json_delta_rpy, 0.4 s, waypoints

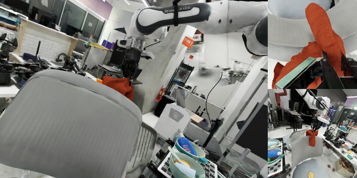R 653 53 367, -21 -3 -98, -97 17 20, 22. Camera 293 602 507, 48 -85 -23, -75 -53 40

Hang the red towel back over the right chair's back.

{"arm": {"position": {"x": -4.5, "y": 6.1, "z": -49.4}, "rotation": {"roll": 1.4, "pitch": 0.4, "yaw": 0.5}, "grip": 0.00}}
